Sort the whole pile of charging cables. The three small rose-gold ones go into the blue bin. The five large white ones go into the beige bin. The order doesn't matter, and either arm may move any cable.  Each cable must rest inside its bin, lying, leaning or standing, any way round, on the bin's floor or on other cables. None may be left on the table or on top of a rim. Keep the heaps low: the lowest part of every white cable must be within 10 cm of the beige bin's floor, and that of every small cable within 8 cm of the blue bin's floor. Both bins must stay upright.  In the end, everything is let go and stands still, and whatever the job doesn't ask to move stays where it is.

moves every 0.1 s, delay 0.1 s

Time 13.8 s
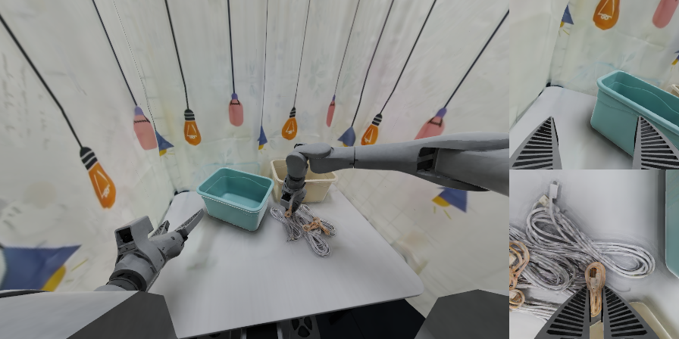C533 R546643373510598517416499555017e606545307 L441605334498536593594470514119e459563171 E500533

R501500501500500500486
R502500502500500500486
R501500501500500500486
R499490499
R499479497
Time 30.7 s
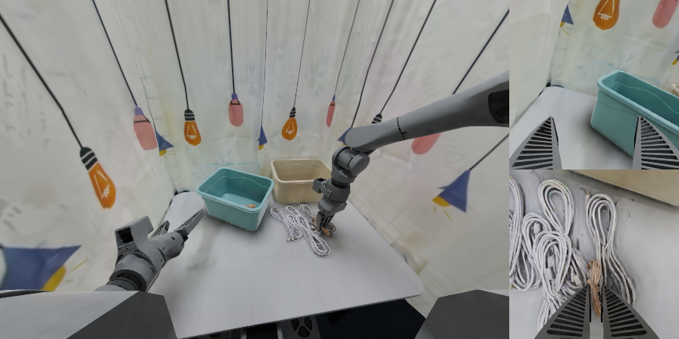C533 R576642351498600501592502538015e616510301 L441605334498536593594470514119e459563172 E500533

R498501499500500500488
R498501499500500500488
R498501499500500500488
R498491499
R498481499
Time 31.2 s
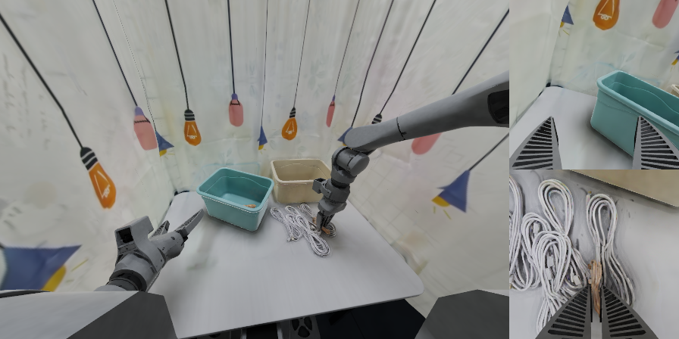C533 R575642351498600501592501538013e616509300 L441605334498536593594470514119e459563172 E500533

R500464499500499501490
R502453500500498500490e506485488
R501448501500496500490e505484489
R501448501500493501490
R500457501500493501490
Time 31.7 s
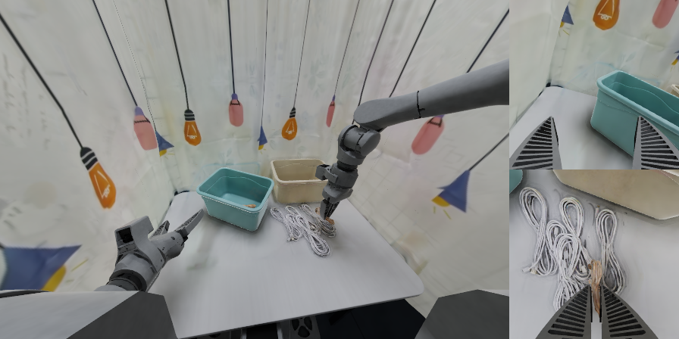C533 R575623350497600500590503543013e618503296 L441605334498536593594470514119e459563172 E500533

R502466503501495500490
R502482502
R502493502
R502498501
R502499501
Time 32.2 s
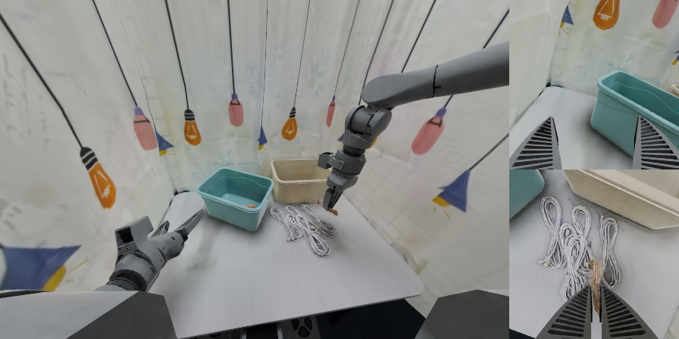C533 R574612350496600500588503548013e618498294 L441605334498536593594470514119e459563172 E500533

R502499501
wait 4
R498485501500498500490
R495469502500496501490
R480459509501491501490
R467457513501488501490e473472515
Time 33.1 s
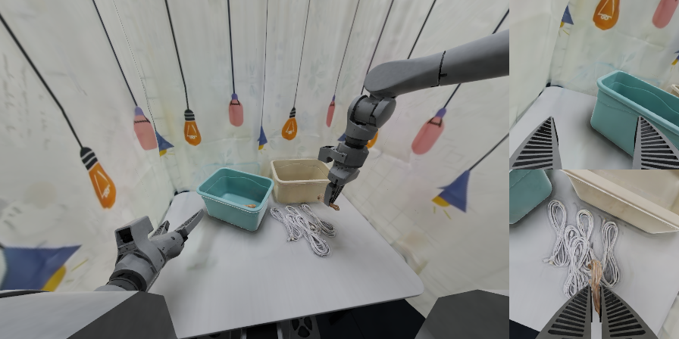C533 R572603352495600500585504552013e616496295 L441605334498536593594470514119e459563172 E500533

R454471516500486501490e464477523
R445482521501484500490
R442497519500482501490
R442505517499481501490
R441509515499480501490e456505526
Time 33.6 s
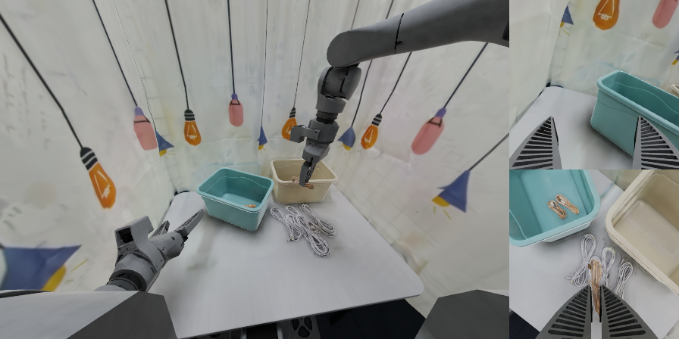C533 R546590363492600502567504574013e599489307 L441605334498536593594470514119e459563172 E500533

R439509515500480501490e453500521
R437506518501480502490
R436506519501479502490
R438516517501480502490
R439525515501482502490
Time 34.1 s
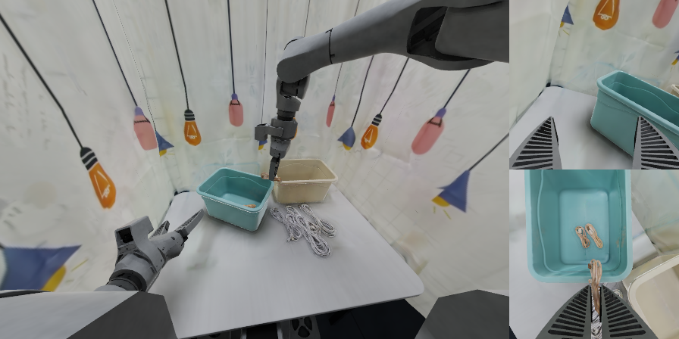C533 R516592373489599501537503593013e577493317 L441605334498536593594470514119e459563172 E500533

R449541511501484502490
R458553508500485501490
R473563503499489501490
R481568498500492501490
R489570497500496500490
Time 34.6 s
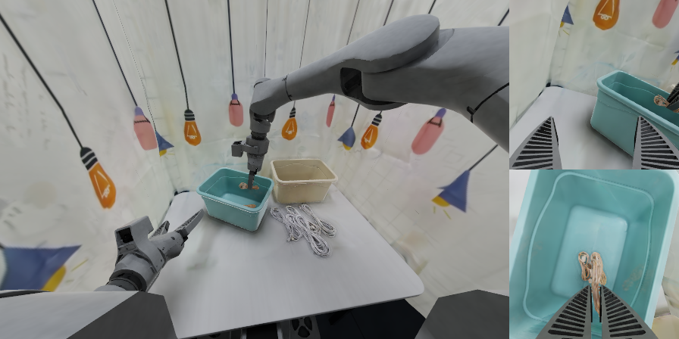C533 R495613379486599501513501599013e561508322 L441605334498536593594470514119e459563172 E500533

R491569496e489556503
R493555496498500500515e491548501
R496543491497501500515
R498523495499500500513
R499510497
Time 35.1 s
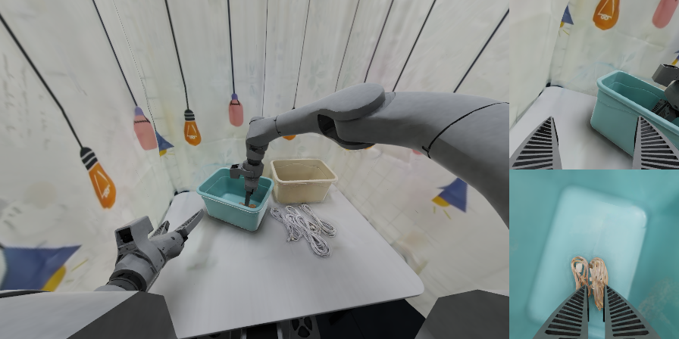C533 R492638379486599500511501599024e557527323 L441605334498536593594470514119e459563172 E500533

R500504498
R500504498
R500504498
R500503498
R501502499
R501502499
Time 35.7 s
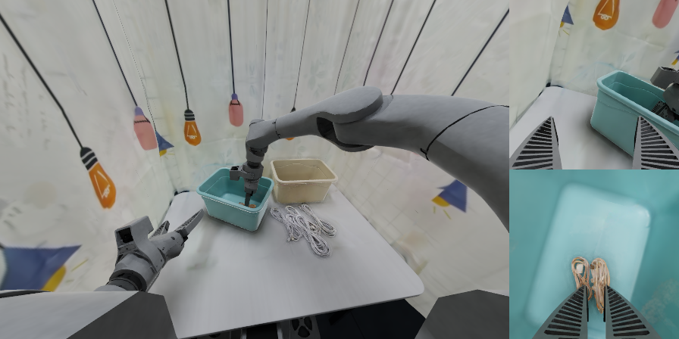C533 R491639379486599500511501599025e556528323 L441605334498536593594470514119e459563172 E500533

hold
hold
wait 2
R502484500
R504468499
R507447502
